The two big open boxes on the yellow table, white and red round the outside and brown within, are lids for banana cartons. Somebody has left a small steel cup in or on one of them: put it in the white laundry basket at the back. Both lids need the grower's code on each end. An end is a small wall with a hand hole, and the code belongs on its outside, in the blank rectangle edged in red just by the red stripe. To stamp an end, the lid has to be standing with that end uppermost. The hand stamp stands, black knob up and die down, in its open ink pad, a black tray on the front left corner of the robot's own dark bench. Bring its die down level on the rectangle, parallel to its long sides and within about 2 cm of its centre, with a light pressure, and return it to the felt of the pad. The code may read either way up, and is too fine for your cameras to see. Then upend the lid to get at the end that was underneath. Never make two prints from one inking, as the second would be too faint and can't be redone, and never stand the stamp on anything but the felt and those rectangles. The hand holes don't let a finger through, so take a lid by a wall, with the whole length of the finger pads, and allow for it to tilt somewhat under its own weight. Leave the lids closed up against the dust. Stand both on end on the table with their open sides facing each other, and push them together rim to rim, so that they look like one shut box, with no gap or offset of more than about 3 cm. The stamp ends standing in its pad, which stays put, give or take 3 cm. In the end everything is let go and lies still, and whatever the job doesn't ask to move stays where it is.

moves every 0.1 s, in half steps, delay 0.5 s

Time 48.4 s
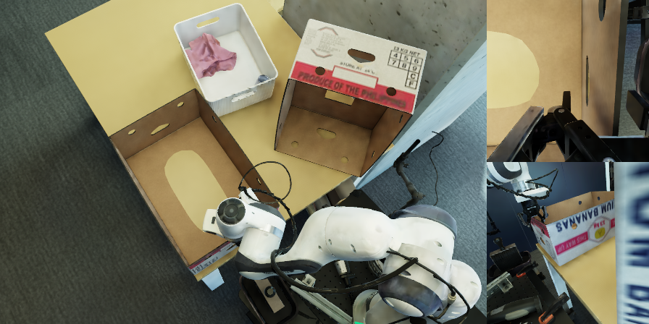C570 R498839308503600500556498417060e587705273

R501504497500500500465
R500500500500500500476
R500498500500500500486
R500498500500500500495
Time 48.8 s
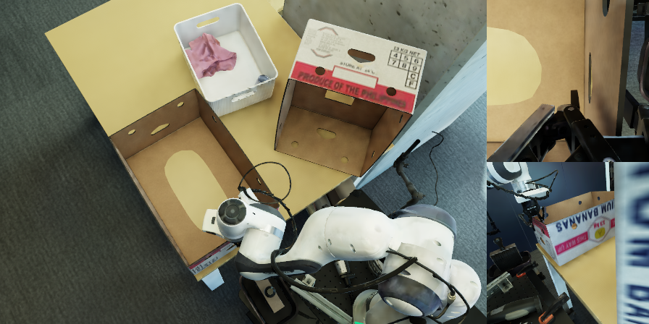C570 R497840308501600500556500417040e586705273

R500498500500500500495
R500498500500500500495
hold
hold
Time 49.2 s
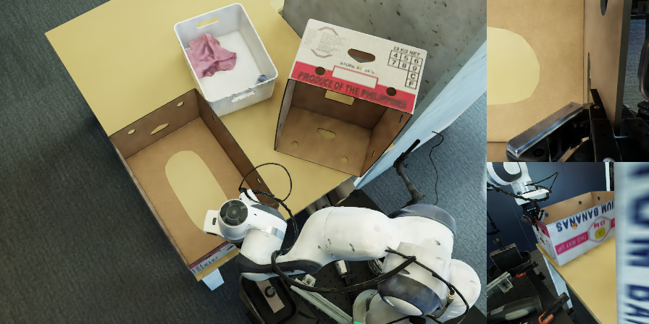C570 R497841307500600500556500417005e586705273

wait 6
R495484498
R492470497503500501495
R484442491503500503495
R475414486506498504495
R467378481506498504495
R462352478507498502495
R452332482506496504495
R445322485506494504495
R436326490502492510495
R429332493497492514495
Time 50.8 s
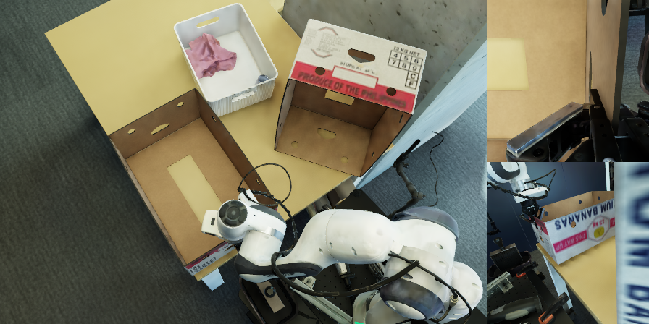C570 R495837306499600501555501416006e587704271

R423338496491494521495
R420342499488494524495
R426340497483498528495
R431338499481502529495
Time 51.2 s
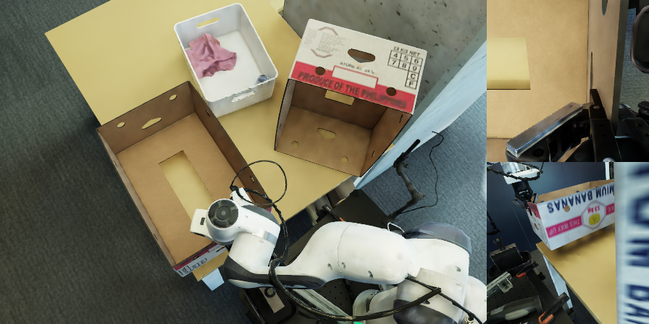C570 R488818303498600502554503416006e591702263

R441332497477506530495
R447328497476508531495
R454324497474510534495
R459322494473512534495
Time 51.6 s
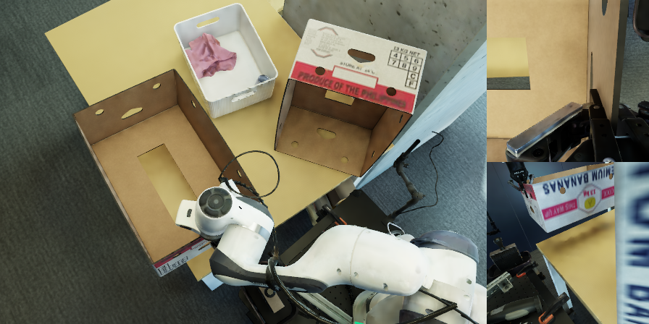C570 R477798301488599498553504415006e593701259

R466322496469514536495
R473324498467516536495
R482330503464520535495
R488336507464522533495
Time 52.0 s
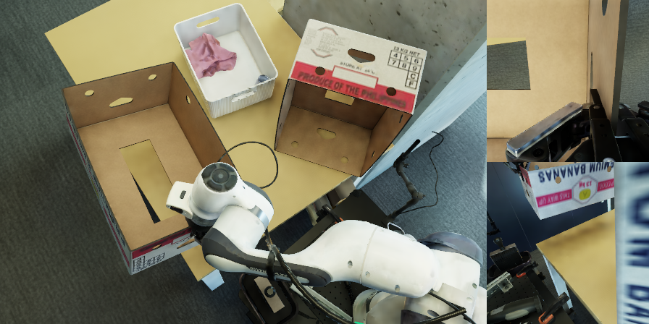C570 R468779300474596487546500411006e594701258

R496348517463526532495
R502358523462526530495
R509370533461528528495
R513380538461528526495
